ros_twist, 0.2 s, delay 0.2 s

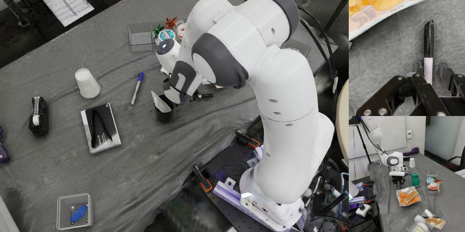R 430 -97 19, -22 -29 -93, -81 58 2, 28. Camera 14 371 1055, 35 -29 -89, -65 -76 -1

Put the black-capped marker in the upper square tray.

twist: {linear: {x: 0.002, y: -0.002, z: 0.000}, angular: {x: 0.00, y: 0.00, z: 0.00}}
gripper: {position: 0.028}
